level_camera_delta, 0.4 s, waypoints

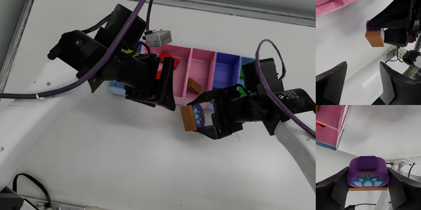R 102 612 129, -52 84 11, 21 26 -94, 63. L 12 547 149, 64 77 -3, 73 -62 -29, 60. Camera 746, 0 97 25, 100 0 0

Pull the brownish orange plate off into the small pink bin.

R497482500498507505458 L544509474478488491499
